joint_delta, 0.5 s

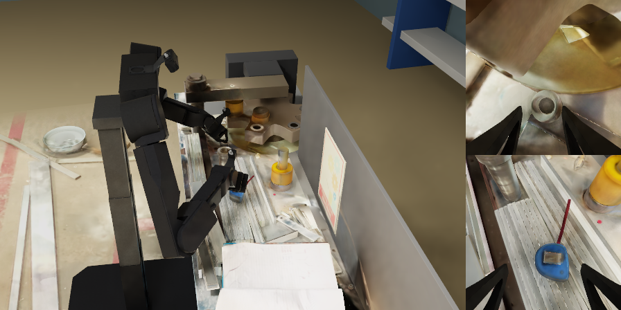R joints -13 31 52 -113 -30 11 52, 285 -18 106, 28 63 -73, 92 -40 0, 83. L joints -14 -43 -17 102 52 48 -32, 307 426 21, 52 29 -81, 47 -88 -1, 46. Camera 68 -1545 1286, 12 82 -56, 99 -14 0

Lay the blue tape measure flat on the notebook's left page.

R500506497506497501500501 L508503501501501500499501
